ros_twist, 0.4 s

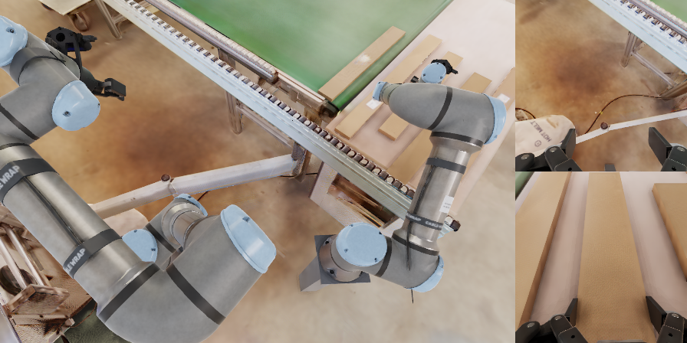R 743 -836 18, 46 -45 -77, -71 -71 0, 82. L 367 368 423, 46 1 -89, 2 -100 0, 88. Camera -166 -24 962, 48 -1 -88, -4 -100 -1

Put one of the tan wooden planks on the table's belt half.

right_twist: {linear: {x: 0.000, y: -0.001, z: -0.002}, angular: {x: -0.01, y: 0.00, z: 0.00}}
right_gripper: {position: 0.088}
left_twist: {linear: {x: 0.000, y: 0.000, z: 0.000}, angular: {x: 0.00, y: 0.00, z: 0.00}}
left_gripper: {position: 0.088}
